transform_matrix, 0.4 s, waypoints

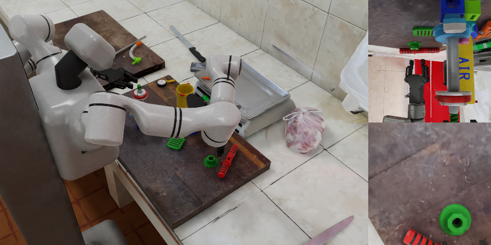R 359 -199 102, 1 1 -100, 44 90 2, 42. L 231 115 228, 56 -82 -14, 82 57 -1, 31. Camera -221 -833 1010, 42 60 -68, 82 -58 0
right matrix: -0.897 0.443 0.009 0.359 0.443 0.897 0.014 -0.199 -0.002 0.016 -1.000 0.102; gripper: 0.042
left matrix: -0.089 0.825 0.558 0.231 0.114 0.565 -0.817 0.115 -0.990 -0.009 -0.144 0.228; gripper: 0.031

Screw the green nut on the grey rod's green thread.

right matrix: -0.897 0.441 0.009 0.359 0.441 0.897 0.014 -0.199 -0.002 0.017 -1.000 0.103
left matrix: -0.071 0.815 0.575 0.229 0.098 0.579 -0.809 0.109 -0.993 -0.001 -0.121 0.223; gripper: 0.030
